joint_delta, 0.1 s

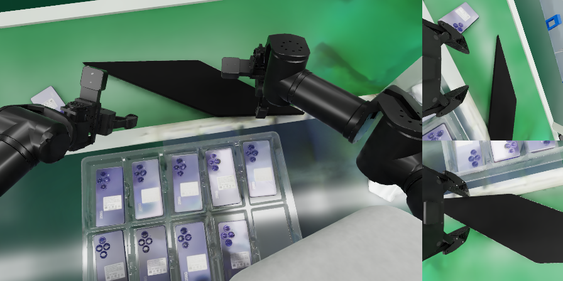R joints -64 -10 78 -46 6 44 64, 554 -135 10, 1 4 -100, 98 -20 0, 83. L joints 104 122 81 -89 89 33 14, 562 285 76, 52 -16 -84, -41 -91 -8, 92. Camera 169 72 878, 31 -5 -95, -15 -99 0

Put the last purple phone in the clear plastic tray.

R500500500500500500500463 L569541571639568424561501
